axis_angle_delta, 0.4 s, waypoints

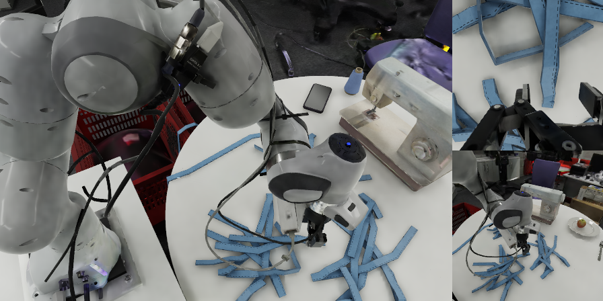R 504 -227 80, -1 -1 -100, 49 87 -1, 59. Camera 144 -432 843, 31 55 -77, 87 -49 0

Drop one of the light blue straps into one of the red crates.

position: 0.9 -0.3 -0.4; rotation: 0.46 -0.14 0.88 1.1; gripper: 6.0
